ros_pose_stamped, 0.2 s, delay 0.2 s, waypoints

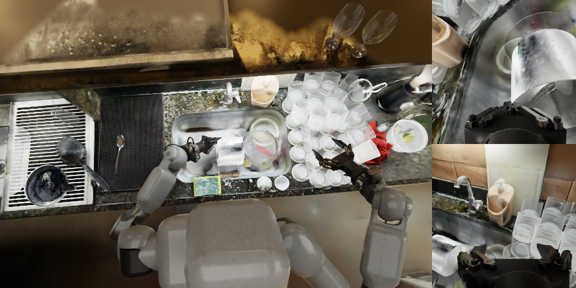R 304 -441 420, 75 33 -57, 41 -91 1, 89. L 431 -60 143, 39 -74 -55, -79 3 -61, 3. Camera 111 -14 1377, 23 -2 -97, -8 -100 0
right_pose: {position: {x: 0.3037, y: -0.4408, z: 0.4205}, orientation: {x: -0.866, y: -0.187, z: -0.456, w: 0.091}}
right_gripper: {position: 0.0894}
left_pose: {position: {x: 0.4306, y: -0.0605, z: 0.1428}, orientation: {x: 0.512, y: -0.716, z: 0.471, w: 0.061}}
left_gripper: {position: 0.0026}

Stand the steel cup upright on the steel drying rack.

left_pose: {position: {x: 0.4491, y: -0.0259, z: 0.1899}, orientation: {x: 0.523, y: -0.698, z: 0.486, w: 0.060}}
left_gripper: {position: 0.0000}
